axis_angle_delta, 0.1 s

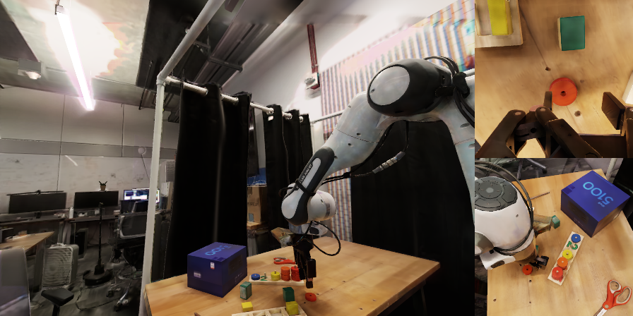R 498 -11 50, -1 1 -100, 93 -35 -2, 53. Camera -74 489 392, 90 -41 14, -40 -91 -4

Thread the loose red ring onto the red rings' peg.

position: -1.4 -0.3 -1.3; rotation: -0.57 -0.22 0.79 1.2; gripper: 5.3
